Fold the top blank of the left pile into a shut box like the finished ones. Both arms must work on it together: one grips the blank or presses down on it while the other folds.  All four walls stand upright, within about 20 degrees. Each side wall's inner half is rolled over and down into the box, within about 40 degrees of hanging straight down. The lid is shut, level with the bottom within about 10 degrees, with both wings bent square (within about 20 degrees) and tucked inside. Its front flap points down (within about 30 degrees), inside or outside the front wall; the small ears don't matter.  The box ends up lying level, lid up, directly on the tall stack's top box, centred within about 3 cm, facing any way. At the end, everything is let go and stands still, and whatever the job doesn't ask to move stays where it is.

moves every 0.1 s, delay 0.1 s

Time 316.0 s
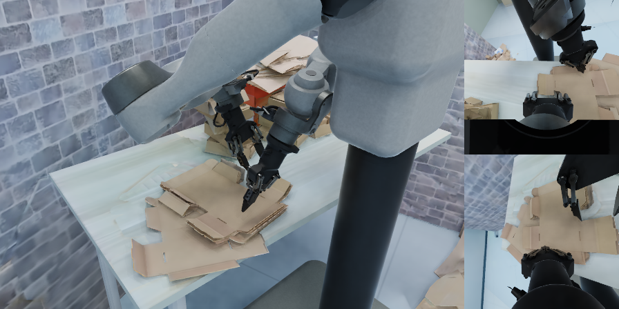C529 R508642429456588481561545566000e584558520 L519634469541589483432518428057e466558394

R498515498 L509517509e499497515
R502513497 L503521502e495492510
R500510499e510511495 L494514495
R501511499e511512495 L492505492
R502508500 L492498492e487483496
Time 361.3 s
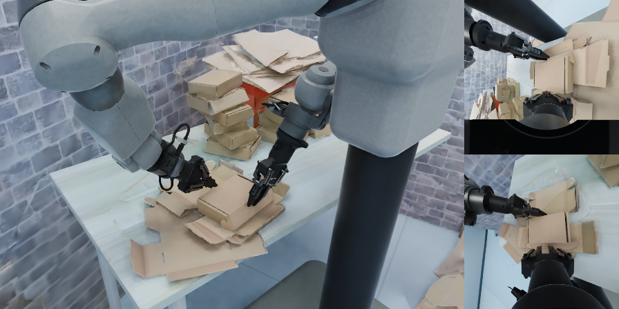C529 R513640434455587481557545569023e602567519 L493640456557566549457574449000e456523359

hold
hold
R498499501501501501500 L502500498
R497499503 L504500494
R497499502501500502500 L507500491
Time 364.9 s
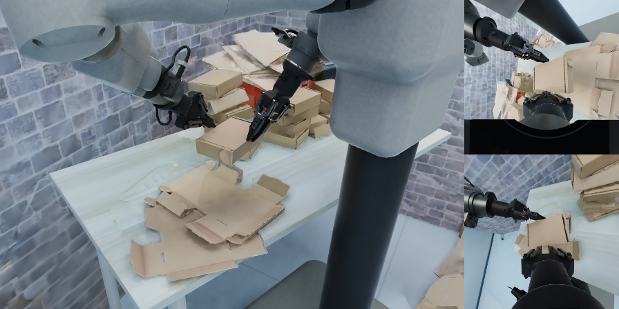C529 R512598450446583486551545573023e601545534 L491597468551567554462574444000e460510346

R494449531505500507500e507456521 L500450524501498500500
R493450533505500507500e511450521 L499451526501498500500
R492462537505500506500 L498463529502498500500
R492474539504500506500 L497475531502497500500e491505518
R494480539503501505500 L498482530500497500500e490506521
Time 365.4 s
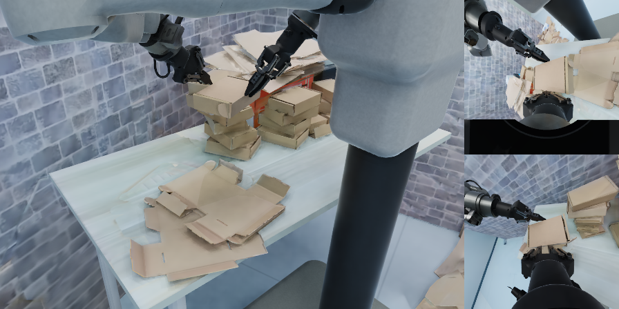C529 R510578464439579490545545577023e609528542 L489577481548567557465574443000e458509351

R495488541503501504500e540478507 L499489532500498500500
R494494543503500504500e542480504 L498495534500498500500
R494499547503501503500 L497497534500497499500
R496500534502502502500 L499498521
R496501533501502502500 L499499521500498499500
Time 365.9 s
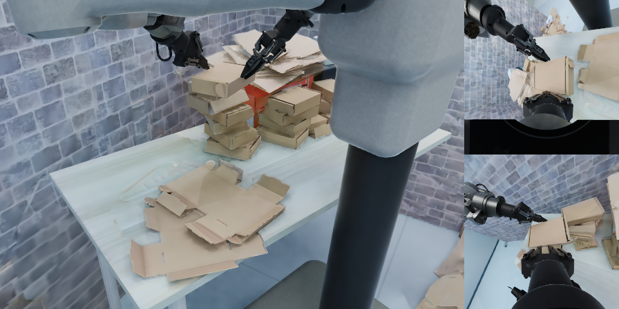C529 R508575479435576491540544580023e625522544 L487575495545567559468574441000e453510362

R494500537501500503500 L498499529500498499500
R494501545502501503500 L498499535500498500500
R496501532 L500499522e496508519
R497501531501501502500 L501498522501498499500e497509518
R495500536501499502500 L500500529500497499500
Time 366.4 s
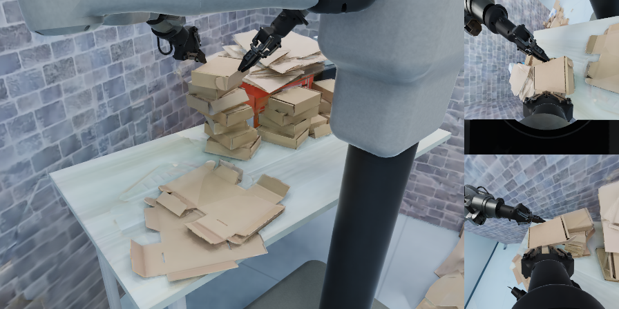C529 R506575493432573490536544582023e637520542 L484575508541567562471574439000e450512374

R495501545501500502500 L499499535500498499500
R496500531 L500498522
R496500531500501501500 L500499522501498499500
R496500536500499500500e508489499 L500499529500497499500
R495501544500499500500e507486500 L500499535500497499500
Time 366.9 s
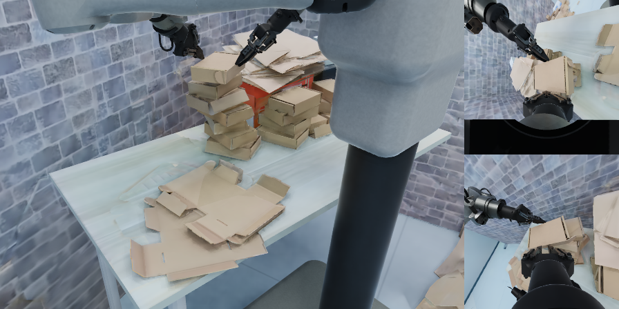C529 R504575509431572488532545583023e644518540 L481575522538567564474574438000e449514385

R496499531 L501498523e501509520
R497503526500500500500 L501501520501499499500e502511517
R497506525 L502505521
R497507526500500500500 L503505521500499499500
R497506519e499489501 L503503516
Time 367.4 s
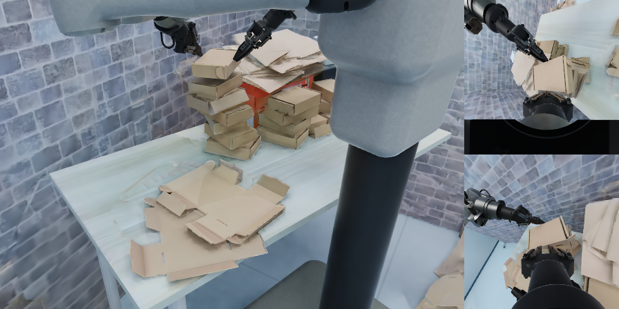C529 R503576522432572487530544585023e645514540 L479577533536567565476574437000e449517395

R499510511e498488502 L505507509
R499510506 L505509504
R499510502 L505510500
R499509501 L505509500
R499506500 L506506500
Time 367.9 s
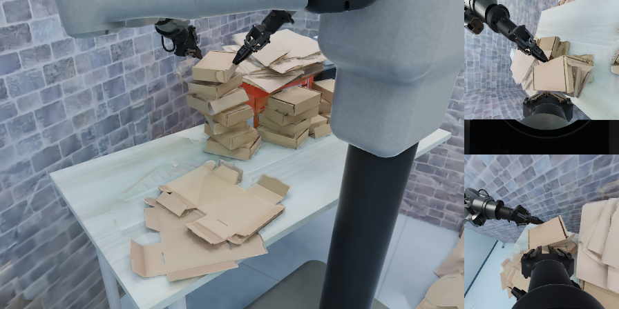C529 R503580524432572487530544585023e645512541 L479580535536566566477574437000e450519398

R499505500e497491502 L506505501
R499506501e497489502 L506505501
R499505501 L506505501e501508501
R499505501 L505505501e502508501
R498505500 L506504502
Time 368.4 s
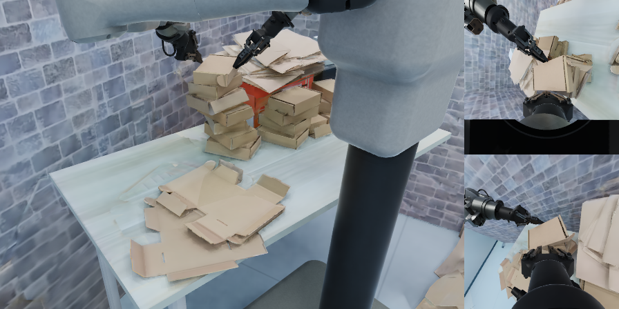C529 R503583525432572487530544585023e644510541 L479583535536567565477574437000e450520398

R499505500 L506503501
R499503500e497493501 L507501501
R499502500e498493501 L507500501
L507500501
L507499501
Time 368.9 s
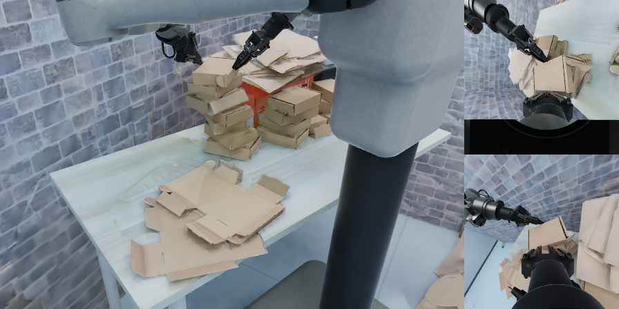C529 R503584524432572487530544585024e644508541 L479584535536567565477574437000e450521398

L507499501
L507500501
L507500501
L507499501
L507499501
L507500501
L507500501
L507499501
L507499501
R500500501 L500500504500501500540
R500499501 L493500506500501500540
R510495497 L487488499500500499532
R520491492 L482477492500499499512
R520493491e518489494 L480476494
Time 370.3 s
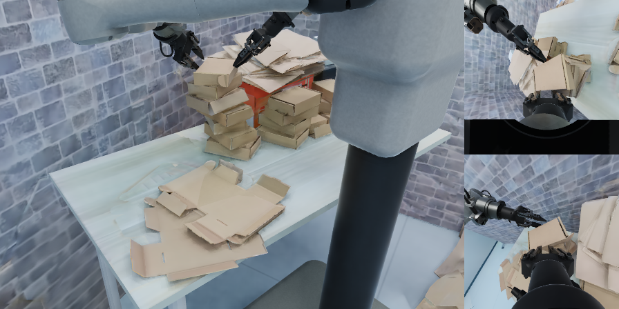C529 R505581524431571488530544585024e647507540 L476581534538567564476574437039e450520396

R526481490e525485490 L482469485
R534466487 L483462472
R523474492 L485470482e499496477
R509491498 L494487497e500503493
R504503497 L500498502
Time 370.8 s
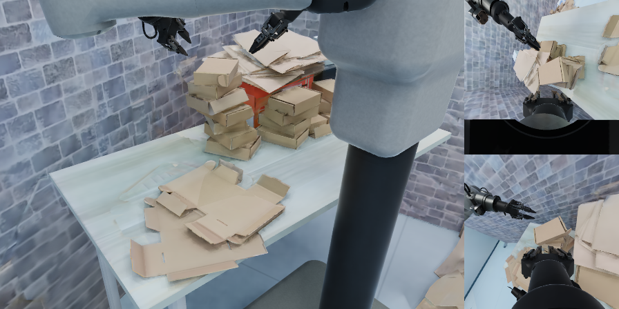C529 R514570521431571488530544585024e657503536 L470569526537566565477574437039e449516388

R503504496 L497498502
R503504496 L496497502
R503504497 L496497502
R503504497 L497498502
R502502498 L497499501
R501502499 L498499501
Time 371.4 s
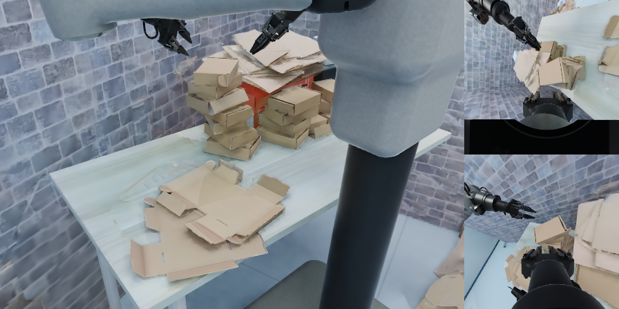C529 R515571520431571487530544584024e657503535 L471569526537566565477574437039e449517388

hold
hold
hold
hold
hold
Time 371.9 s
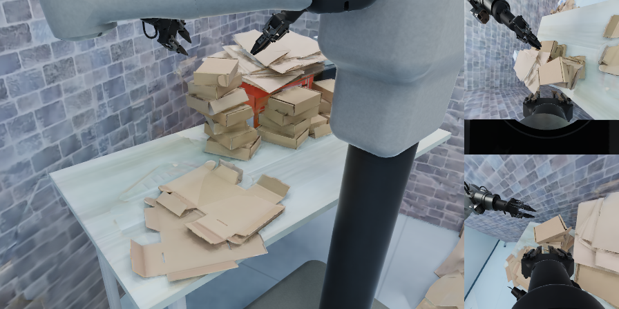C529 R515571520431572487530544584024e658503535 L470569526537566565477574437039e449516388

hold
hold
hold
hold
hold
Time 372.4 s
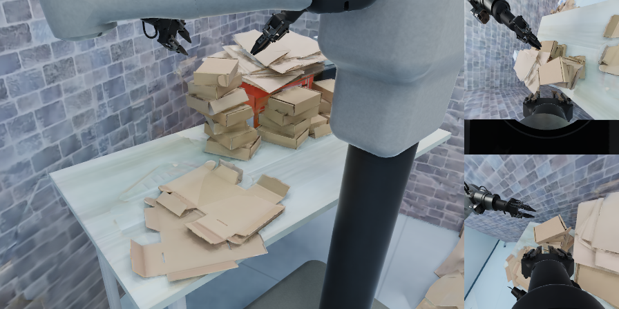C529 R515571520431572487530544584024e658503535 L470569526537566565477574437039e449516388

hold
hold
hold
hold
hold
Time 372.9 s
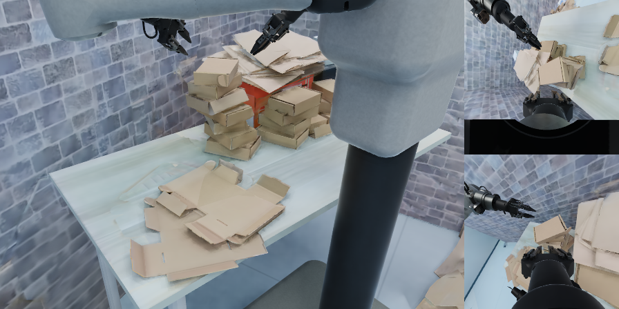C529 R515571520431572487530544584024e658503535 L470569526537566565477574437039e449516388

done
